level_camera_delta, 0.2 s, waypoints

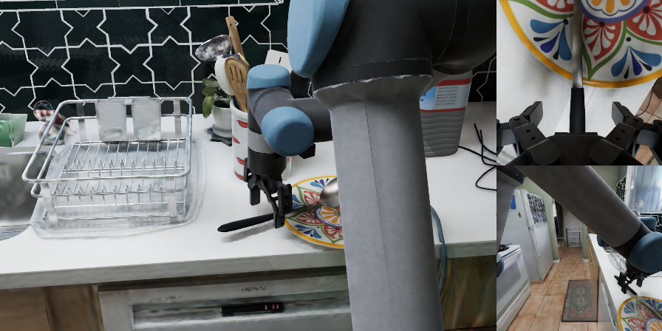R 36 658 943, 0 100 0, 49 0 -87, 85. Camera 694, 0 50 86, 100 0 0

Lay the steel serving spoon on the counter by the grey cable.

R500500500500500500460
